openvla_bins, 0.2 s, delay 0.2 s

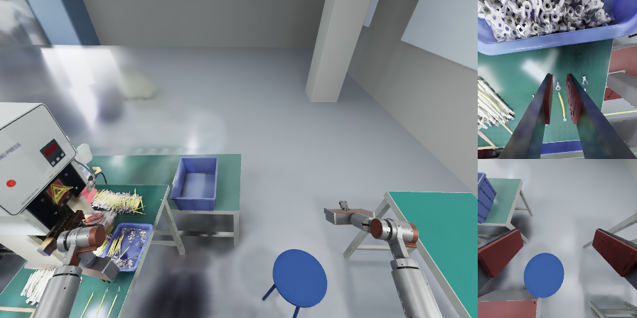R 438 234 933, 2 6 100, 100 -2 -2, 84. L -528 480 828, 0 76 64, 98 14 -16, 15. Base. Camera 955, 0 -75 -66

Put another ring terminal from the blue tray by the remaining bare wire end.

128 128 128 128 128 128 255 137 96 158 128 152 148 42 128 128 128
